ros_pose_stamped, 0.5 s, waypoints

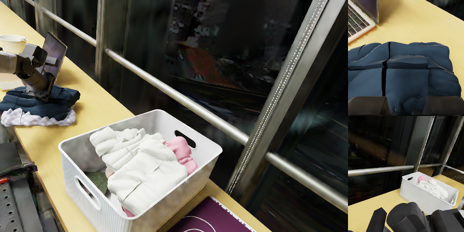R 443 489 60, 44 57 -70, 79 -62 -1, 12. Camera 310 -412 551, 59 64 -48, 79 -57 21
pose: {position: {x: 0.4431, y: 0.4891, z: 0.0597}, orientation: {x: -0.829, y: -0.401, z: -0.349, w: 0.173}}
gripper: {position: 0.0123}

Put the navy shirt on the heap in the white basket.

pose: {position: {x: 0.4337, y: 0.4761, z: 0.1077}, orientation: {x: -0.834, y: -0.399, z: -0.344, w: 0.165}}
gripper: {position: 0.0000}
